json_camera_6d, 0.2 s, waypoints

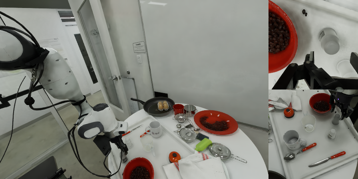R -71 372 666, 27 86 44, -66 -16 73, 68. Camera 666, -21 -90 -39
{"arm": {"position": [-0.071, 0.372, 0.666], "rotation": [-0.698, 0.487, -0.526, -0.663, -0.163, 0.730], "gripper": 0.068}}

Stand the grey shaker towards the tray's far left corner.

{"arm": {"position": [-0.070, 0.417, 0.678], "rotation": [-0.738, 0.476, -0.478, -0.615, -0.182, 0.767], "gripper": 0.068}}
